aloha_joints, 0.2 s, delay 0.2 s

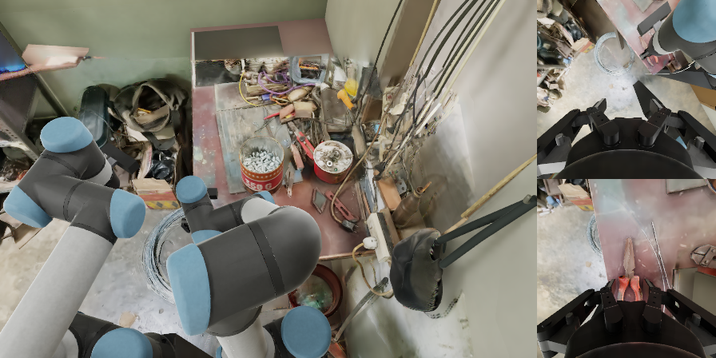R joints -164 -79 133 -144 -90 23, 355 34 25, -1 0 -100, -11 -99 1, 54. L joints -203 -116 117 -88 -91 18, 322 211 303, -4 0 -100, -66 -75 3, 85. Camera -108 -106 1098, 51 -6 -86, -12 -99 0
[-3.548, -2.024, 2.035, -1.543, -1.589, 0.315, 1.00, -2.857, -1.379, 2.323, -2.510, -1.572, 0.394, 0.63]

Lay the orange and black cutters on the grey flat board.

[-3.548, -2.024, 2.035, -1.543, -1.589, 0.315, 1.00, -2.892, -1.566, 2.267, -2.274, -1.575, 0.157, 0.64]
